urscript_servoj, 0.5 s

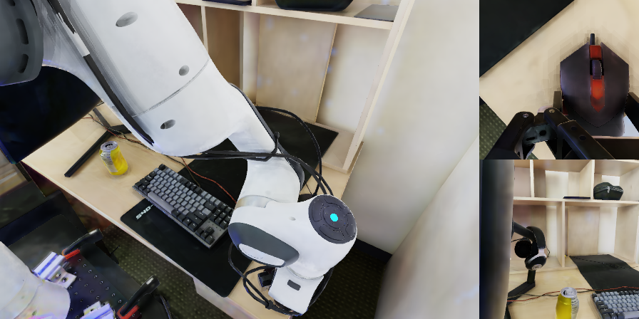R joints -42 30 -6 -124 29 149 54, 379 -387 21, 13 17 -98, 79 -61 0, 67. Camera 92 -466 635, 62 44 -65, 58 -81 0
servoj([-0.7403, 0.5247, -0.0996, -2.1642, 0.4978, 2.5966, 0.9376])
rq_move(62)

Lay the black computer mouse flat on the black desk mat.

servoj([-0.7189, 0.4811, -0.1241, -2.1651, 0.4603, 2.5551, 0.9620])
rq_move(176)
